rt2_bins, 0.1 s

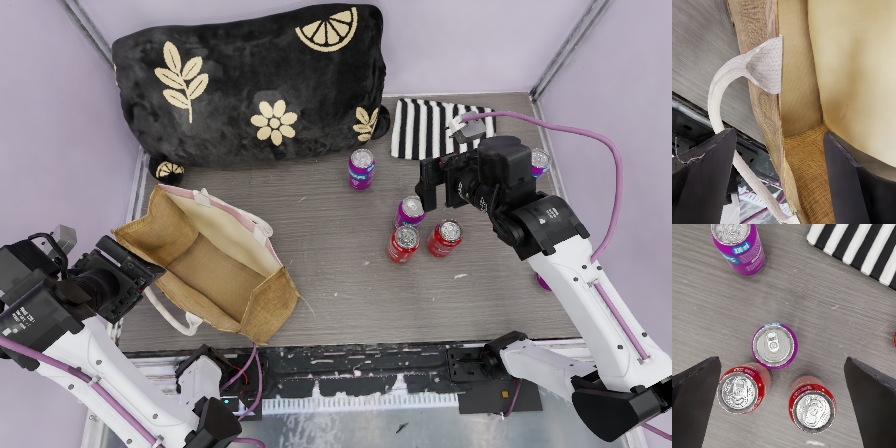R 335 -171 264, 75 29 -60, 33 -94 -5, 86. L 158 377 264, 51 5 -86, 64 -69 34, 62. Camera -1 36 910, 37 0 -93, -4 -100 -2

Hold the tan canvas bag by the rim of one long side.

0 128 128 128 129 128 128 0 126 129 127 126 130 131 73
